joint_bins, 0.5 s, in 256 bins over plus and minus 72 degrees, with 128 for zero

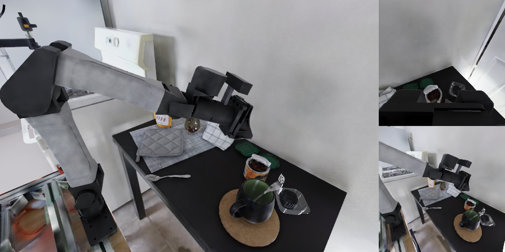R joints -24 87 61 5 4 -1, 421 -200 241, 83 -44 -35, -46 -89 3, 19. Camera 22 -408 539, 54 64 -55, 77 -64 1

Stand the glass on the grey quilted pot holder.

163 144 163 84 136 130 88
